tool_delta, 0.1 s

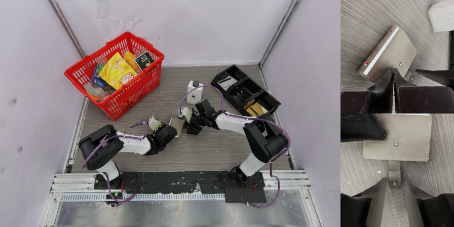R 71 920 436, -66 74 16, 24 0 97, 32. L -16 913 431, 17 56 81, 65 -68 33, 0. Camera 952, -3 86 50, 100 3 0

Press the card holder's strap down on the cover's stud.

R497499501499499501501
